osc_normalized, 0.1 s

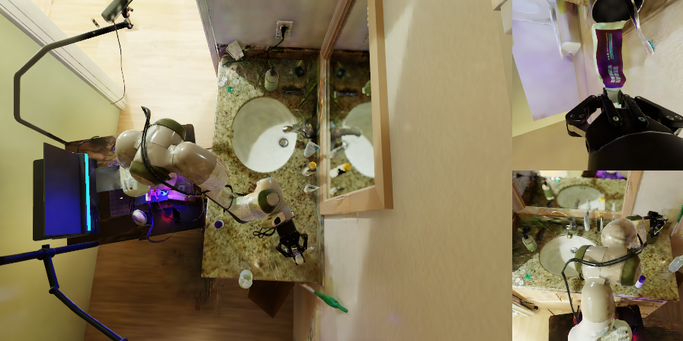R 595 -475 253, 24 -96 -14, 97 23 11, 27. Camera 452 -299 1311, 3 19 -98, 99 -16 0

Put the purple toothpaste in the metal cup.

[0.008, -0.019, -0.050, -0.005, -0.004, 0.001, 1.00]
